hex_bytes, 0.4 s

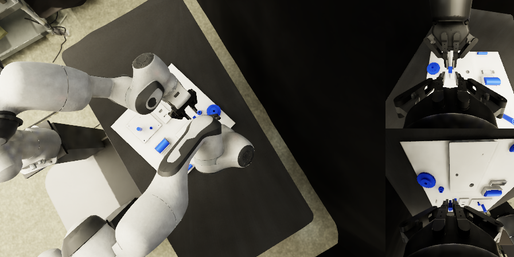R 28 1070 81, -40 84 37, -69 -1 -72, 11. L -7 1052 114, 42 82 -39, -68 1 -73, 27. Camera 1176, 0 100 5, 100 0 0

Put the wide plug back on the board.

A0C72C70A8017A97CDFF57739256B279077594BAD4
